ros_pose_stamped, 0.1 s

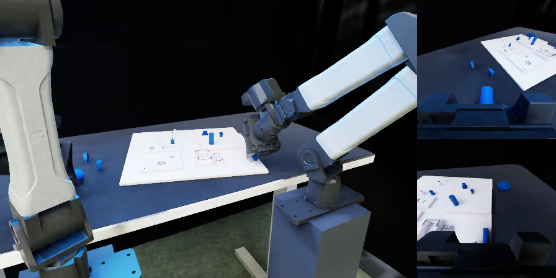R 237 -239 22, 78 -18 -59, -22 -97 0, 39. L 306 253 20, 67 -57 -47, -65 -76 0, 48. Camera -364 195 344, 85 -40 -35, -43 -90 -1
right_pose: {position: {x: 0.2369, y: -0.2386, z: 0.0215}, orientation: {x: 0.887, y: -0.100, z: 0.447, w: 0.052}}
right_gripper: {position: 0.0388}
left_pose: {position: {x: 0.3060, y: 0.2528, z: 0.0203}, orientation: {x: 0.805, y: -0.294, z: 0.484, w: 0.178}}
left_gripper: {position: 0.0484}

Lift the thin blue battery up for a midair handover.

left_pose: {position: {x: 0.3081, y: 0.2535, z: 0.0215}, orientation: {x: 0.804, y: -0.295, z: 0.486, w: 0.176}}
left_gripper: {position: 0.0483}
